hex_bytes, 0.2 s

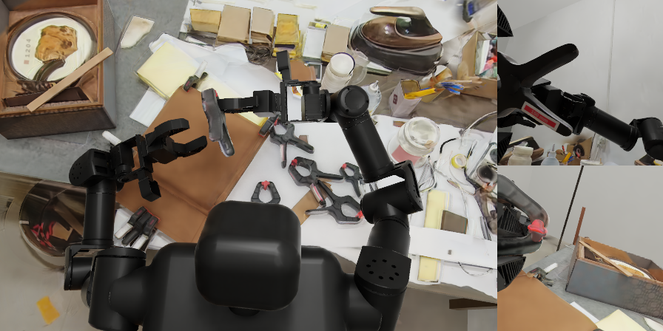R -62 911 510, -97 24 7, 24 91 34, 22. L -99 896 438, 90 -35 26, 36 93 1, 94. Camera 1167, 1 93 36, 100 -1 0

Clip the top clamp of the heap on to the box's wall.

7FD7F980A800800800FFF8008008008098027FC000
